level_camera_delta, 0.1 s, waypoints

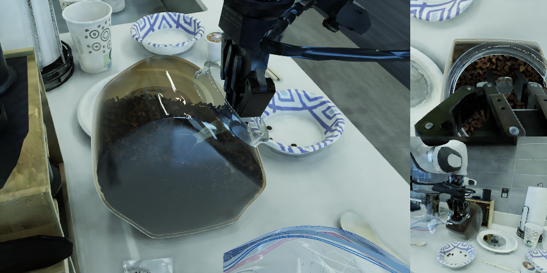R 38 373 475, -12 99 -5, 20 -2 -98, 29. Camera 503, 0 65 76, 100 0 0

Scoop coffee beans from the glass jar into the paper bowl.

R544479512498506531471
